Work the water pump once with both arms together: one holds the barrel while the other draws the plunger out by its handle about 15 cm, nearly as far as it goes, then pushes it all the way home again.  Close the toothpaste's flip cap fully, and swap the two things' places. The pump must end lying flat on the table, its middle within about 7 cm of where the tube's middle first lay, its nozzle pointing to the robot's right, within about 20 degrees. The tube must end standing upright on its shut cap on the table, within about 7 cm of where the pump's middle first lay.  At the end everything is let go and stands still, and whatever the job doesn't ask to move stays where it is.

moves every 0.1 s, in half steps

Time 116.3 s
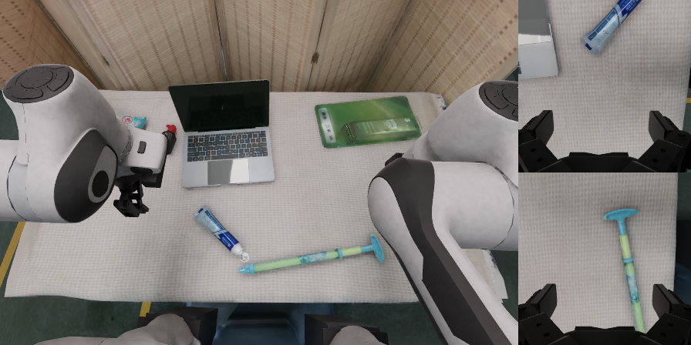C566 R566643292502600498497498400085e559557177 L439644301499600500496500400085e435557183

R502508499500500500460 L510506497500500500460
R503516497500498503460 L521512493500498500460
R508530494501496504461 L541524487500498500461
R511540491501496507469 L553532485502498499470
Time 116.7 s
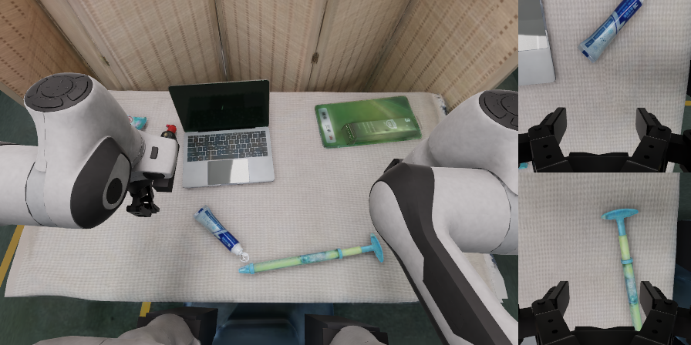C566 R567647291500600498498498400059e560557177 L444647299499600500497500400058e435557183

R509546490501496507478 L560536481502496499479
R508544491501496507487 L558534483502496499488
R509544492501496507500 L558534483500496500500
R509544492501496507500 L558534483
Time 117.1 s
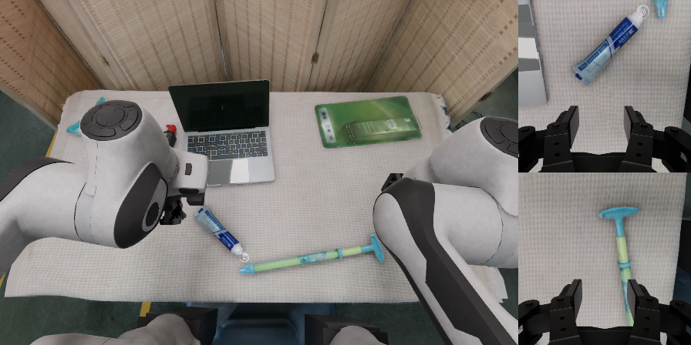C566 R569656289495600498501498400042e561557177 L457655295499600500499500400042e435558182

R509546492501496504500 L558536483500496500500
R509544492501494504500 L560536484502494499500
R511544491501494507500 L558536483
R514544491501496507500 L558536483500496500500
